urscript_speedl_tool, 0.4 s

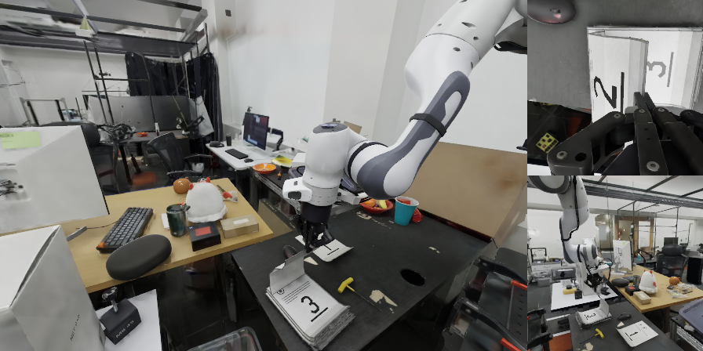R 127 407 485, -5 100 8, 58 9 -81, 2. Camera 615, 0 36 93, 100 0 0

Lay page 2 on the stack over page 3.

speedl(in_tool([-0.001, 0.105, 0.098, 0.00, 0.00, 0.00]), a=5)
rq_move(255)
